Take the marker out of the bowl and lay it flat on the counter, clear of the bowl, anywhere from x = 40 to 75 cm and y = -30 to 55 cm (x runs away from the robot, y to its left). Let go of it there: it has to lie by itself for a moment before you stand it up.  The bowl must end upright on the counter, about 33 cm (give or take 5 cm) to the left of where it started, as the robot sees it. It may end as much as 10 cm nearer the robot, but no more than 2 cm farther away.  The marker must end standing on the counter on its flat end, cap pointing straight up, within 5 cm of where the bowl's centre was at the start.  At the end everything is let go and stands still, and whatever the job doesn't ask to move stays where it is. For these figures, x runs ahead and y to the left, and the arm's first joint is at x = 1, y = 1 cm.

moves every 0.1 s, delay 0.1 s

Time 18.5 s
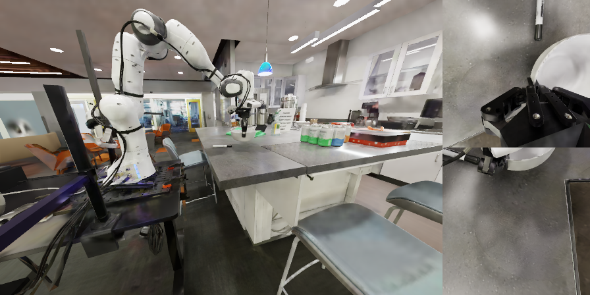C515 R534537445500598518511482598005e429420411

R480487532498502498495
R479487536498502498495
R482487528499503498495
R482487530499503498495
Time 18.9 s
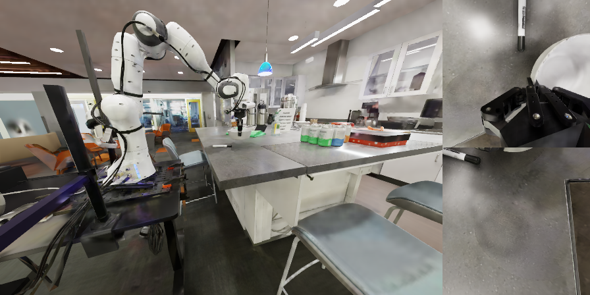C515 R529538456500598518511482598005e427419414

R481487531498503498495
R480487536498503498495
R483487529498502498495
R483487530498502498495
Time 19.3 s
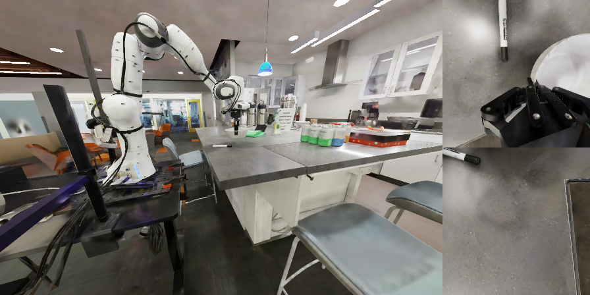C515 R525538467500598518511482598005e426419416

R483487531498502498495
R482487535499503498495
R485488528499503498495
R485489530499503498495
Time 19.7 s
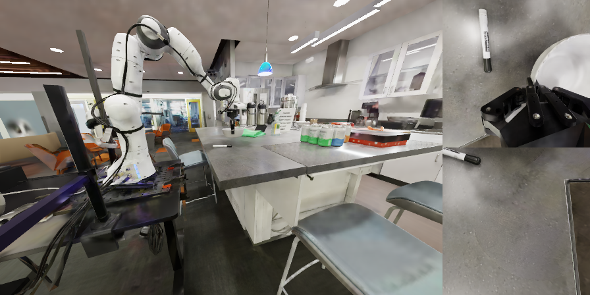C515 R520537478500598518511482598005e425419418

R485491532498502498495
R485493536498502498495
R488494530498502498495
R493502525499503498495
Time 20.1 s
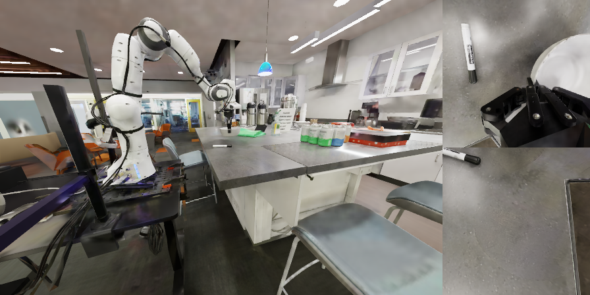C515 R514537488500598517511483598005e424419421

R498509519499503498495
R500513514499503498495
R501513512498502498495
R501510511498502498495
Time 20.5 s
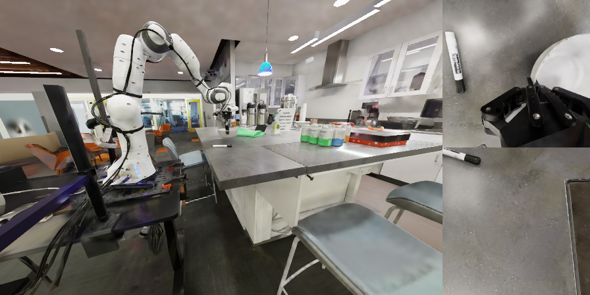C515 R511541493500598518511482598005e425420423

R501504509499502498495
R503500507499502498495
R504499505499503498495
R504499504499503498495
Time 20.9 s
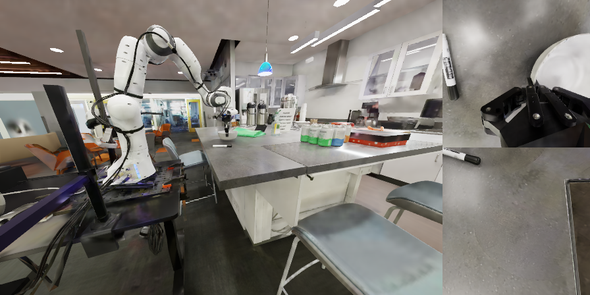C515 R511546495500599517511483598005e427422425

R504501504499502498495
R503502504
R502501504
R501501503
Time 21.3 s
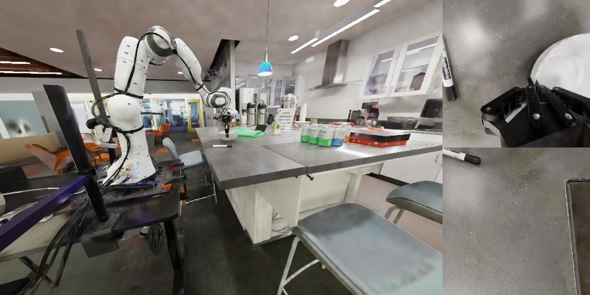C515 R511547496501598518512482598005e427422425

R501501502
R501501502
R501501502
R501501502
R501501502
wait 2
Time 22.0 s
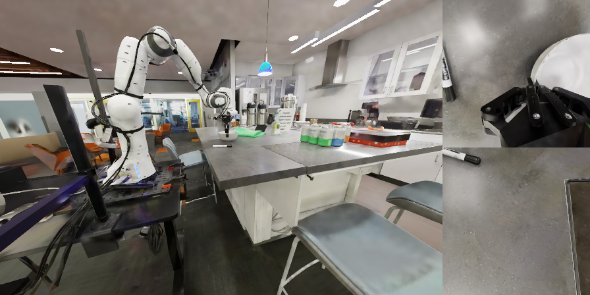C515 R511547496502598517512483598005e427422426

R501501499
R502502498
R501502498
R501502498
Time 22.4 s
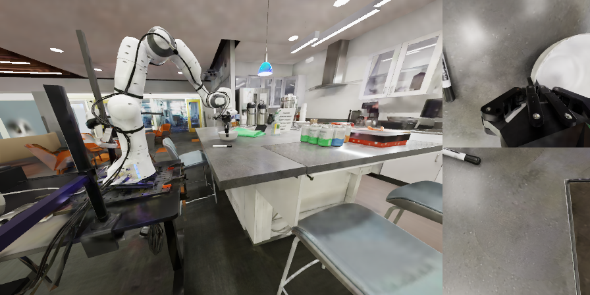C515 R511547497503599517513483598005e427422426

R501502498
R501502498
R500502498
R500502498
R499502498
R499501498
R499501498500500501537
R499501498500500501537
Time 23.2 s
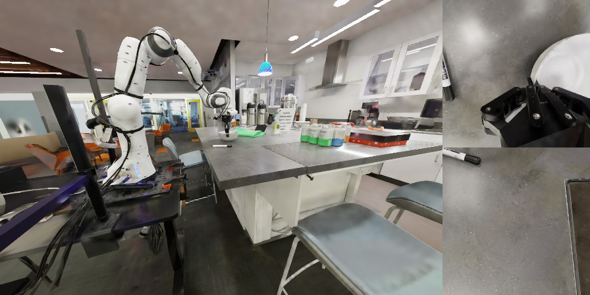C515 R512547497503599517513483598006e428423426

R499500498500500501535
R499495501500500500526
R499481502501500500517
R498470501501500500508
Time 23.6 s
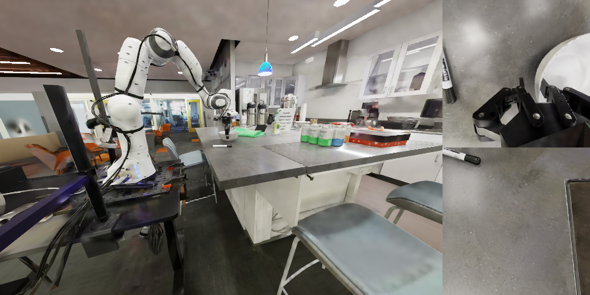C515 R512549495502599516513484598038e428423426

R496461498500499505500
R494454495500499510500
R491462484500499516500
R489473475501499521500
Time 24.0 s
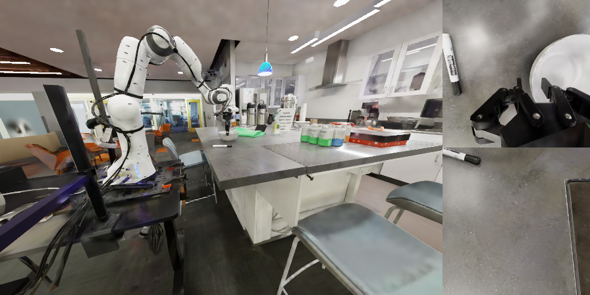C515 R512541495496599514513487598042e427422425

R487489466502498522500
R486500462502497522500
R489505470503497518500
R488509473503497519500
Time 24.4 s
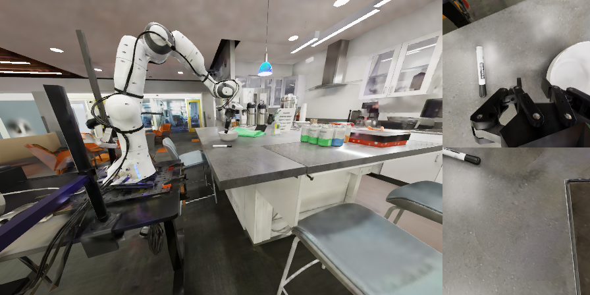C515 R508537483476596511516493598042e429422422

R487511473504497521500
R490507482504498517500
R492509480505498518500
R491509479505498518500
